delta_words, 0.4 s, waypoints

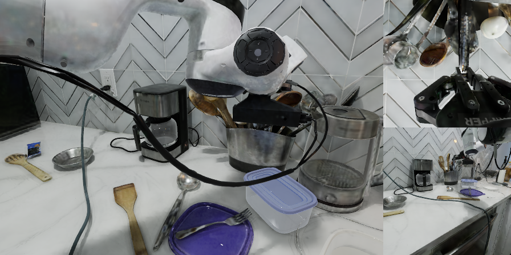R 207 134 625, 33 35 88, -94 1 35, 18. Camera 399, -1 36 93, 100 2 0

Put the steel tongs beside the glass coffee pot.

R left 12 up 195 near 6 tipaway 1 ccw 1 tipleft 1 close 18
